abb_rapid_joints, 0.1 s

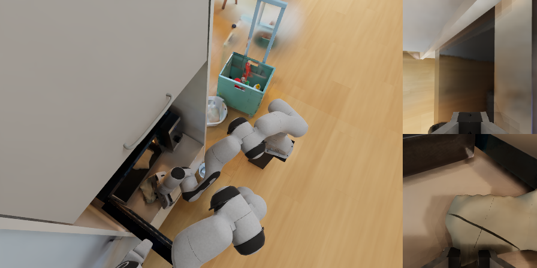R joints 68 58 -9 -76 16 167 37, 420 423 458, 30 47 -83, 85 -52 1, 14. L joints 3 -5 58 -115 -12 82 107, 246 653 726, 0 -56 -83, -1 -83 56, 0. Camera 74 488 1789, 23 -36 -90, -85 -53 0
T_ROB_R: MoveAbsJ [67.8,58.3,-9.2,-75.7,15.5,167.1,37.3], vmax, fine, tool0;
T_ROB_R: g_MoveTo 14.3;
T_ROB_L: MoveAbsJ [2.7,-5.3,58.5,-114.7,-12.1,82.2,106.9], vmax, fine, tool0;
T_ROB_L: g_MoveTo 0.0;

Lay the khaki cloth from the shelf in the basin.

T_ROB_R: MoveAbsJ [73.4,53.1,-15.1,-82.6,16.3,166.1,45.7], vmax, fine, tool0;
T_ROB_R: g_MoveTo 31.5;
